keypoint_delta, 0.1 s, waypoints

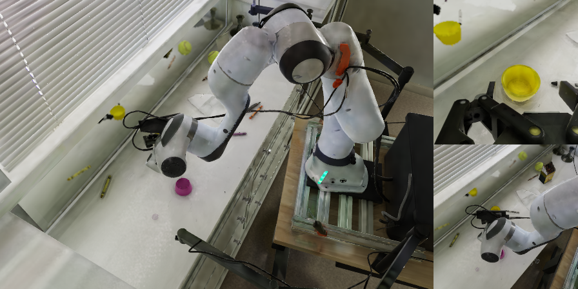R -189 959 819, -22 52 82, 96 -1 26, 88. Camera 1004, 0 78 62, 100 -1 0

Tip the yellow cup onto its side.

R491517518504505496495507494
